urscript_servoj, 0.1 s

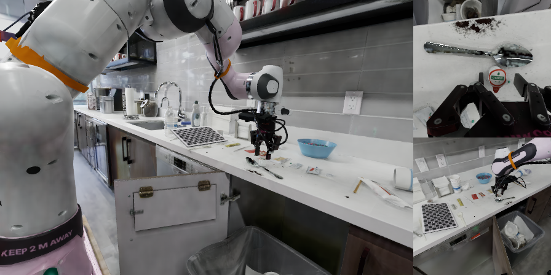R joints 2 37 1 -85 0 122 9, 705 32 44, -3 0 -100, 12 99 -1, 56. Camera 12 -422 280, 63 74 -21, 76 -64 3
servoj([0.0330, 0.6527, 0.0144, -1.4898, -0.0062, 2.1271, 0.1568])
rq_move(95)

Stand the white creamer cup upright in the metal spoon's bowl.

servoj([0.0315, 0.6558, 0.0153, -1.5229, -0.0058, 2.1888, 0.1527])
rq_move(92)
